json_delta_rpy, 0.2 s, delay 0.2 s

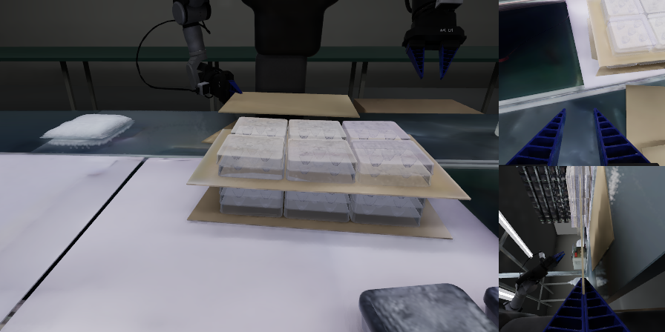R 38 -160 62, 85 53 -2, -2 -1 -100, 3. L 389 304 184, 67 -12 -73, -18 -98 0, 39. Camera 1139 -62 298, -90 -5 -42, -6 100 -1

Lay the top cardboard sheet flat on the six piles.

{"right": {"position": {"x": 24.9, "y": 1.6, "z": 14.6}, "grip": 0.00}, "left": {"grip": 0.39}}
